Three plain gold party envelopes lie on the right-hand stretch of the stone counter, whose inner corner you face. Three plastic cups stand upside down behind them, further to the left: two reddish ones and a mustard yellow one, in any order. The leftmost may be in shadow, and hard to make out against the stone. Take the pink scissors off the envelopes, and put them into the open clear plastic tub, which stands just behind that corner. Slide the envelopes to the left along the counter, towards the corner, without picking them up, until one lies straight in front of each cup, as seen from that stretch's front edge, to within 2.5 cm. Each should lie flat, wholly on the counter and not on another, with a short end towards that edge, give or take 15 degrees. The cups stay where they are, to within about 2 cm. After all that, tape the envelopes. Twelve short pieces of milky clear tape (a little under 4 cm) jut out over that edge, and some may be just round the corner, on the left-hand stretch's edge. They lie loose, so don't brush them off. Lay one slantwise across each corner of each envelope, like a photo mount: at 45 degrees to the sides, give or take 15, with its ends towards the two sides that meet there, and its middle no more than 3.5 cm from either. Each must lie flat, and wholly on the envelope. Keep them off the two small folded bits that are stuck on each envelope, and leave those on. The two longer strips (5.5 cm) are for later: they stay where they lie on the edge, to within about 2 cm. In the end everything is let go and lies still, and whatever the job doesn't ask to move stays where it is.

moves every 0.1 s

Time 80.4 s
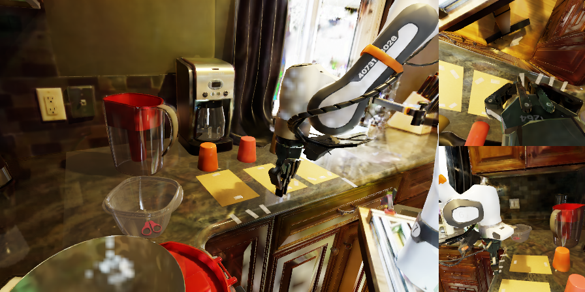C522 R552599407498600500434499425013e632458365

R506496550500464498490
R505504543501470497490
R503510533501476496490
R501513521501485496490
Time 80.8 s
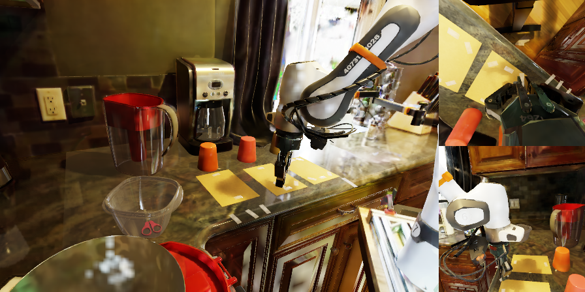C522 R554599417498600499456498410013e631458368

R499514513501491497490
R498512509501495498490
R497510507501497498490
R497506506
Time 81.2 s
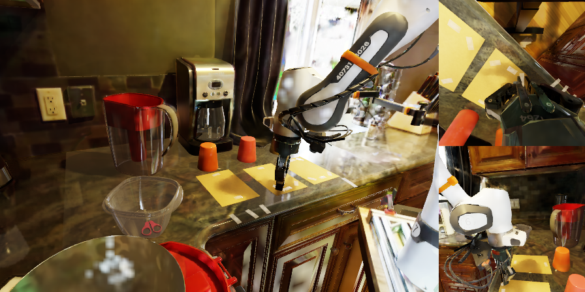C522 R555602419500600499462499408013e627458370

R497503506
R497501506
R497500505
R497500505
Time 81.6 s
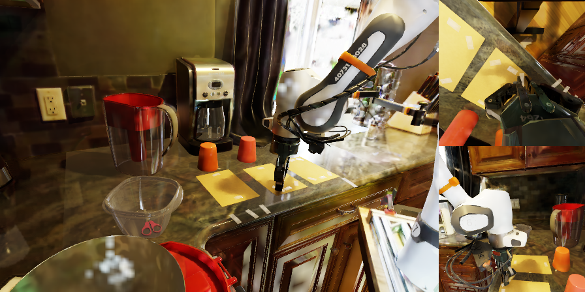C522 R555603419500600499462499407013e625458371

R497500505
R499500504
R500500502
hold
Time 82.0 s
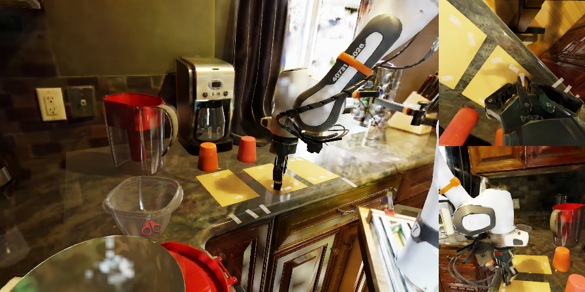C522 R554603420500600500463500407013e625459371

hold
hold
hold
R501499499500501500519
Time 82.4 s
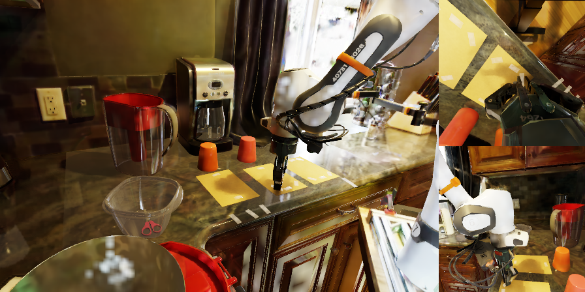C522 R554603420501600500463500407013e624459371

R501499499500501500519
R501499499500501500519
R501498499500501500510
R501492499
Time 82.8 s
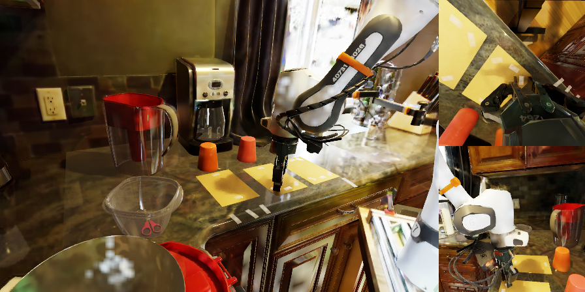C522 R554603420501600500463500407032e624459371

R501486499
R498483495500504500500
R496481490500507501500
R490485478500516501500
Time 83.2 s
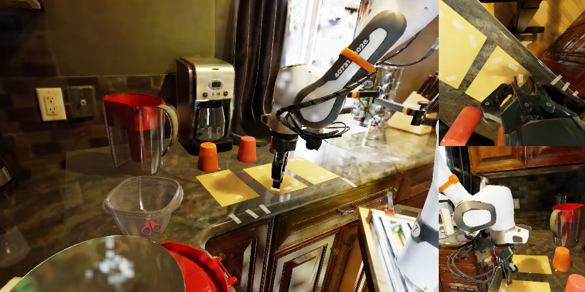C522 R553601420501600500460501408032e626458370

R485490466500524500500
R480494454500533500500
R477497446499540500500
R478499446499540500500
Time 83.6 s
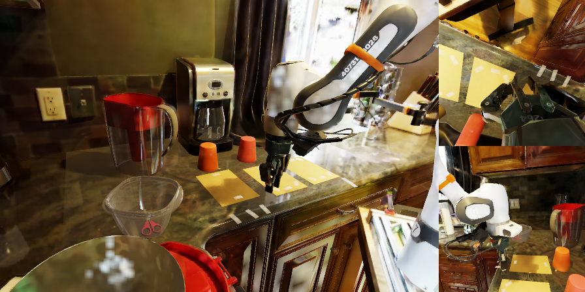C522 R546599409501600501431502428032e627458367

R480501449499539501500
R486508461498530501500
R491514472498523500500
R496518484498514500500
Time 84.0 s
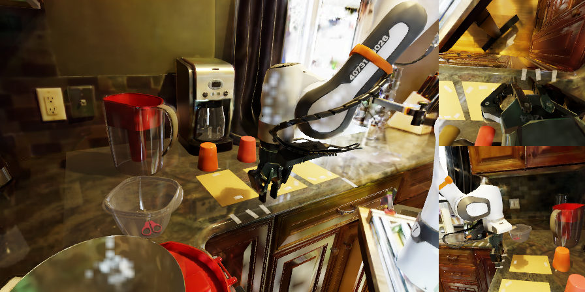C522 R541599398501600502414502449032e625458365

R498519491498508501500
R498516494498504501500
R498513495498502501500
R498510496
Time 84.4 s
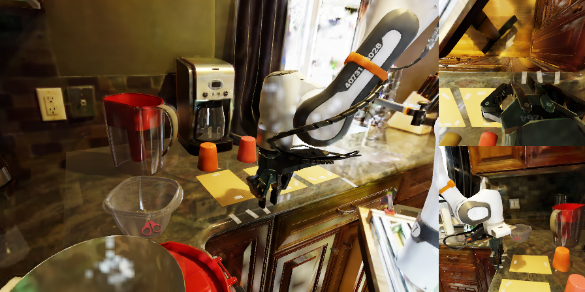C522 R542603397502600501411502454032e621458367

R497508496
R497507496
R497506496
R497505496
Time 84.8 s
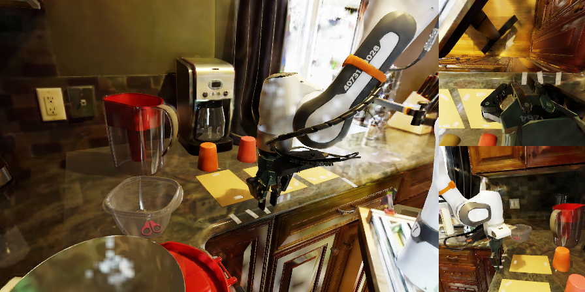C522 R541604397502600501411502454032e620459367

R498504496
R498504496
R498504497
R500503498
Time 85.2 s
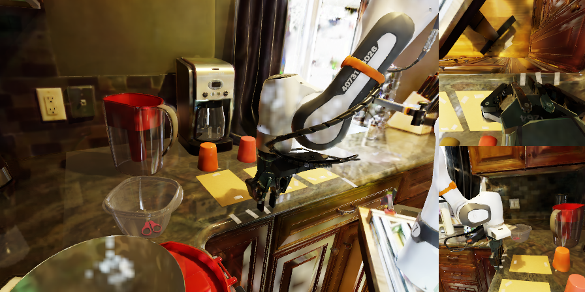C522 R541605396501600500410501456032e619459367

R501502500
hold
hold
hold
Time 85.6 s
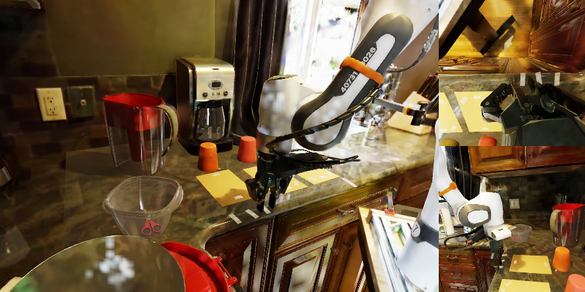C522 R540606396500600500410500456032e619459367

hold
hold
hold
R501498499
R501497499
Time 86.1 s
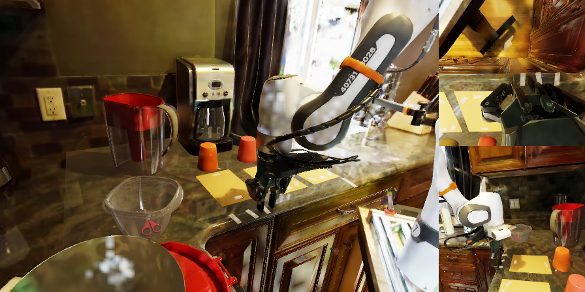C522 R540606396500600500411500455032e619459367

R501497499500500500468
R501498499500500500468
R501491499500500500471
R502482498500500500481
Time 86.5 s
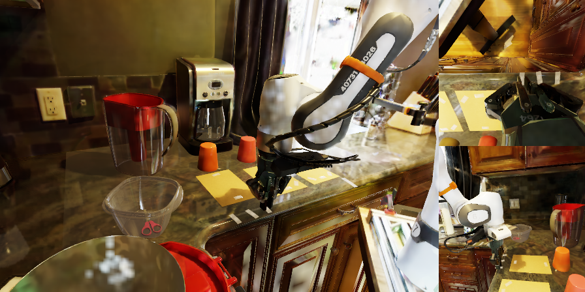C522 R541605397500600500410500455013e619459367

R503475503500498500488
R505468510500496499488
R510472529500490499488
R513478545500486499490
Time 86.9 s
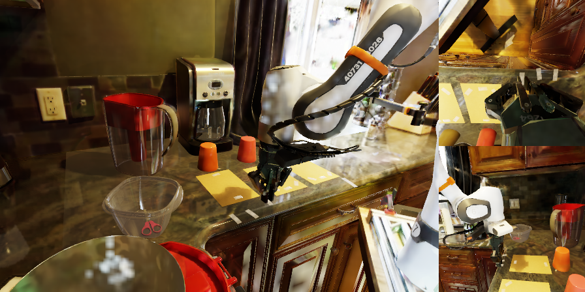C522 R542600401500600500413500450013e624458366

R517485565500480499490
R520491577500476499490
R520493584500474498490
R520496587501472497490
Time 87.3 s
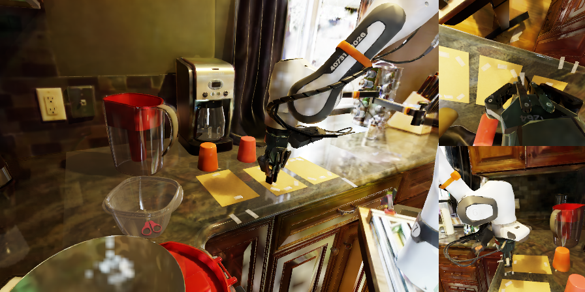C522 R549597422497600500427498431013e625458369

R518498587501472497490
R516500587500471496490
R513502581500474496490
R511503575499476497490
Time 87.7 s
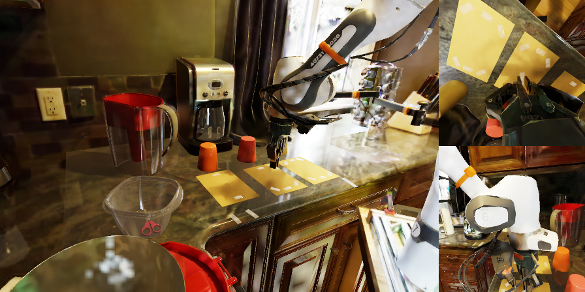C522 R556597447498600501449500414013e620460376

R506507557499482497490
R503511542499486497490
R498512524499492497490
R496511513499495497490
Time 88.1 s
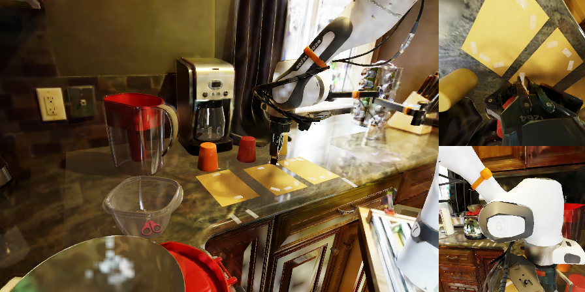C522 R559600458499600500461500408013e614462382

R495508508500498498490
R495506507
R494502506
R493500506
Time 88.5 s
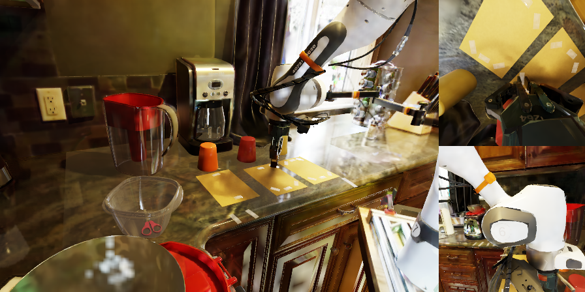C522 R559603458501600499462500407013e611463383

R493498506
R493497506
R493497506
R493497506
R494498505
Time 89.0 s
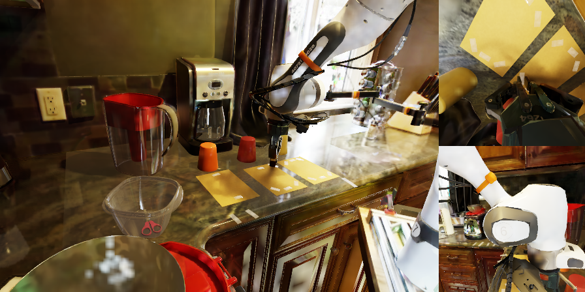C522 R558603459500600500462500407013e611464383

R496499503
hold
hold
R502500500
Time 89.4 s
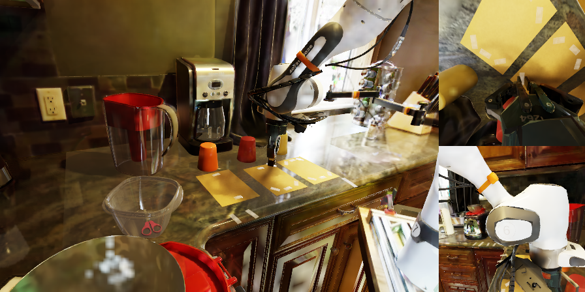C522 R557603460500600501463501407013e610464384

R502499499
hold
hold
R500499498
R501499498
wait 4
R499499499
R497499499
R497499499
R497499499
R497499499
R498499500
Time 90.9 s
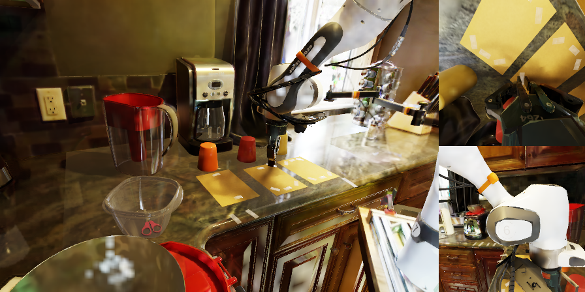C522 R557603460501600500463500407013e610464384

R498499500500500500519
R499499500500500500519
R499499500500500500519
R499499499500500500510
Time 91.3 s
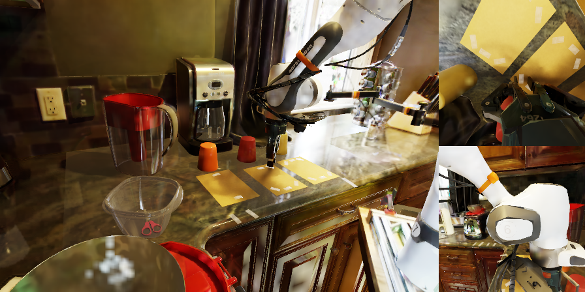C522 R557602460501600500463500407031e610464384

R500493499
R500487499
R498485493500501500500
R496486486500502500500
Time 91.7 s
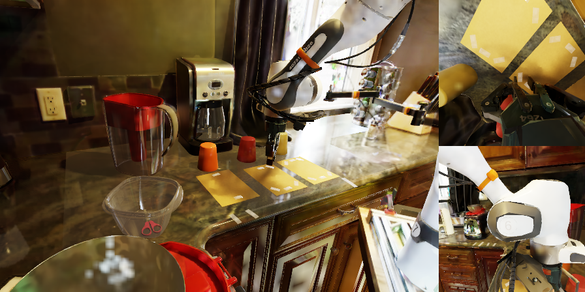C522 R555600459500600499461499408032e611463383

R490490466500506500500
R486494449501509500500
R481497428501512499500
R478498415501514500500
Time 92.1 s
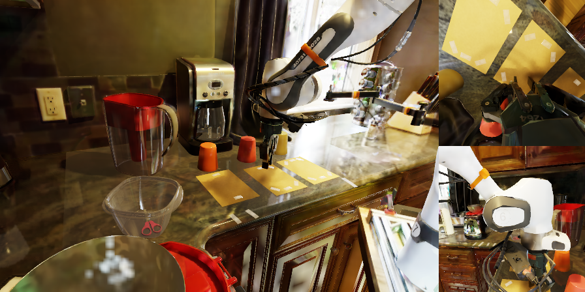C522 R549599445501600498452499413032e614462378

R476498409502515500500
R476497408502516501500
R477497410503517501500
R477498412503517502500
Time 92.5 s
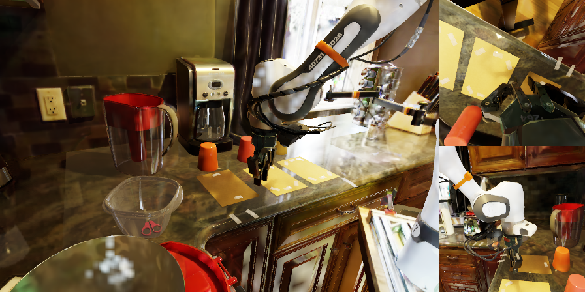C522 R539598416502600497437499422032e618460371

R479500421503516502500
R481502429503514502500
R486509450503511502500
R491515467503508502500
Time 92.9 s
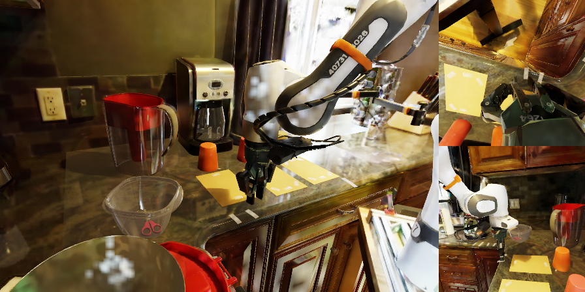C522 R532599393502600498427500432032e618459367

R496518485502504502500
R499520497
R500518502
R500515503
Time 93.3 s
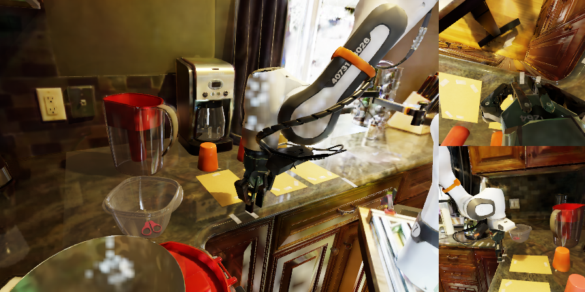C522 R531602390501600498425500434032e616459367

R500512503
R500510503
R500509503
R500508503
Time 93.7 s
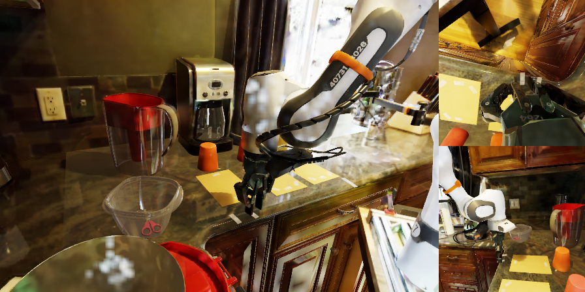C522 R531603390501600498424500434032e615460367

R500508503
R500507503
R500507503
R500506503
R500506503
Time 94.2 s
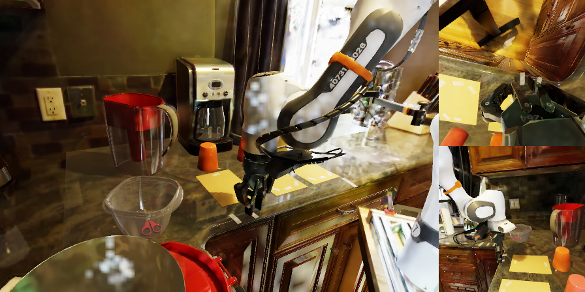C522 R531604391501600499425500434032e614460368

R501506503
R501504503
R501502502
hold
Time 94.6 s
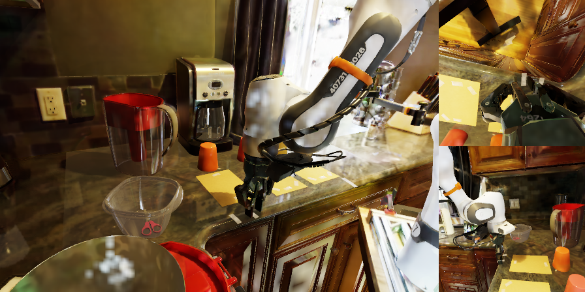C522 R531606391500600500425500434032e613460368

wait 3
R500497500
R501495500
R501496500500500500469
R501497500500500500469
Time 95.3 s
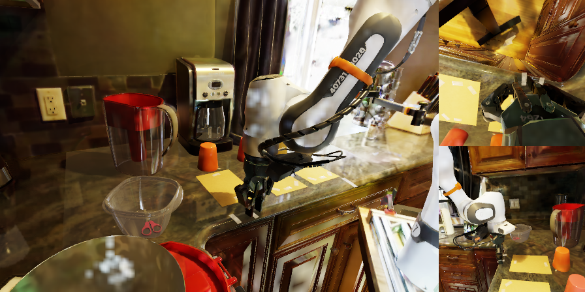C522 R531605392500600500425500434024e614460368

R502488500500500500472
R502482499500500500482
R503474506500504500487
R505469513500507499488
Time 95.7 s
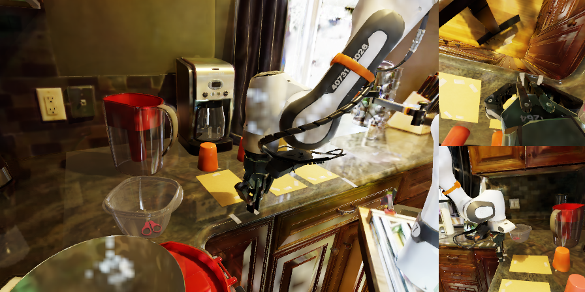C522 R531603393499600500424499435013e615460368

R508473535500516499488
R509480553500524499490
R512488575499534498490
R513493588499540498490
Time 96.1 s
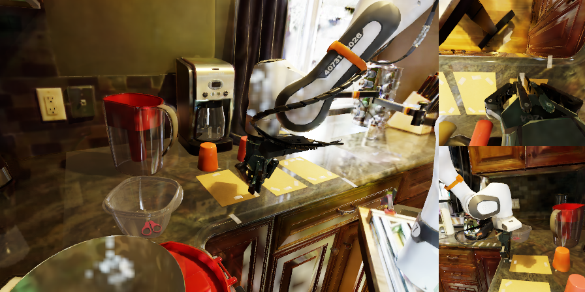C522 R534597408498600501410499457013e619459369

R512496595498543498490
R509500597498545497490
R506503588497542497490
R502506579497539498490
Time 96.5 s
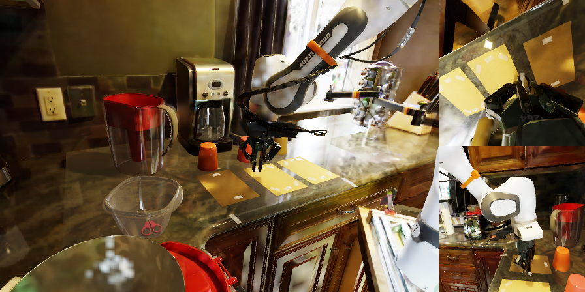C522 R539596438499600503400499501013e614461376

R498510558497530498490
R496514540497522498490
R495515520496513498490
R494513508496507499490
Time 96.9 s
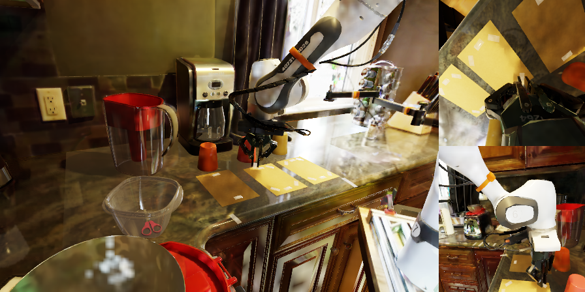C522 R540599450500600503402499521013e608464381

R495510502497503499490
R495507500497502500490
R495504500
R495501500
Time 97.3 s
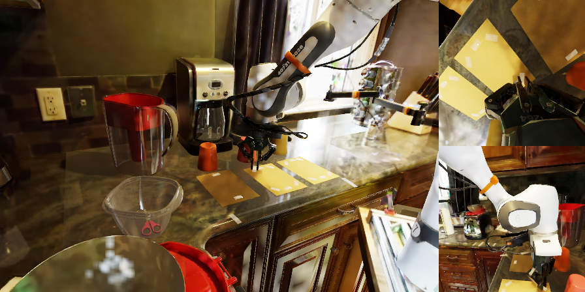C522 R540603451501600501403501524013e605465383

R495500500
R495499501
R495499501
R495499501
R496499500
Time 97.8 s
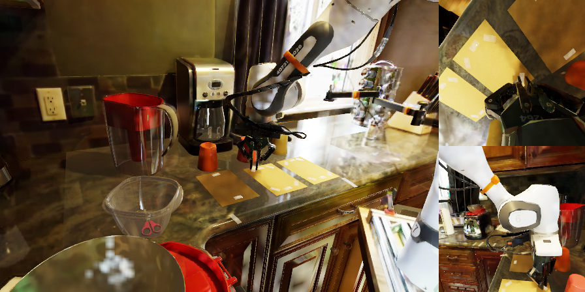C522 R540603451500600501403500525013e605465383

R498500500
hold
hold
hold
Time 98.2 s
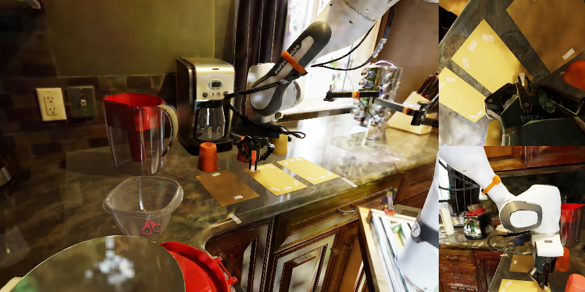C522 R539603451500600500403500525013e604466383

hold
hold
hold
hold
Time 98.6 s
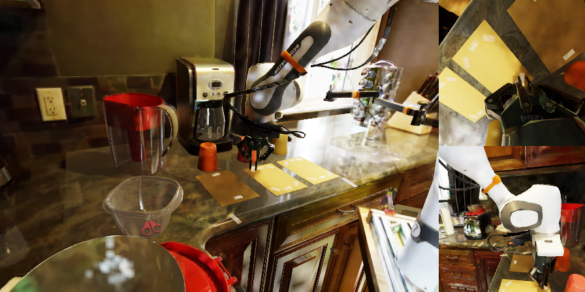C522 R539603451500600500403501524013e604466383

R500499500500500500519
R500499500500500500519
R500498500500500500519
R500498499500500500510
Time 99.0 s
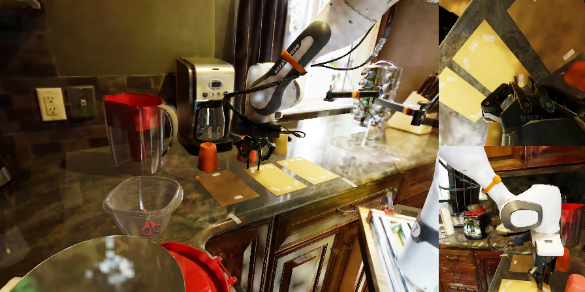C522 R539603451500600499403501524031e604466383

R500492499
R500487499
R499485493500498500500
R498485486501495500500
